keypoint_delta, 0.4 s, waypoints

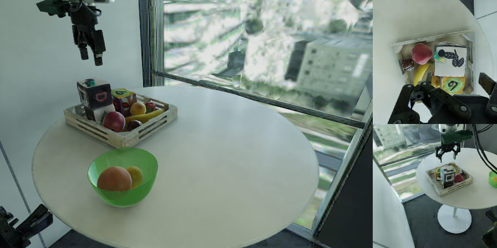R -292 204 736, 0 100 0, -73 1 69, 88. Camera 430, 2 49 87, 100 -4 0

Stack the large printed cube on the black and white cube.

done
